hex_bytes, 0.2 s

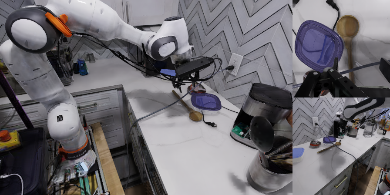R 210 392 638, 32 94 6, -93 33 -18, 71. Camera 582, 0 57 82, 100 1 0

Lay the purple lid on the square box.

80080080080080080032E
